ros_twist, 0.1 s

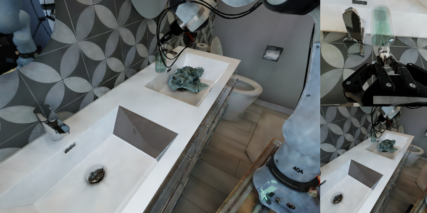R 783 -127 301, 66 25 -71, -36 93 0, 29. Camera 63 500 647, 57 -50 -65, -65 -76 0

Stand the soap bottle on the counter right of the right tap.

twist: {linear: {x: 0.000, y: 0.000, z: 0.000}, angular: {x: 0.00, y: 0.00, z: 0.00}}
gripper: {position: 0.000}
